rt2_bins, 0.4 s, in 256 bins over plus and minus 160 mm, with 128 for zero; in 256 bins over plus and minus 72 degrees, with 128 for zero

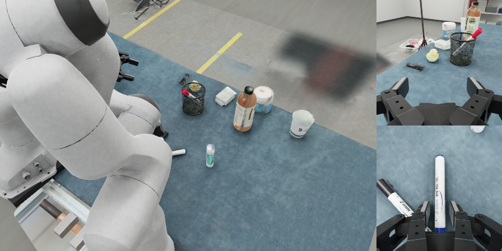R 263 -60 25, 33 -25 -91, -59 -81 1, 30. L 462 233 106, 52 -78 -34, -83 -56 0, 85. Camera -171 -520 889, 52 40 -75, 61 -79 0

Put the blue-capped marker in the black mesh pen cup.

0 128 128 128 128 128 128 254 128 128 128 128 128 128 0
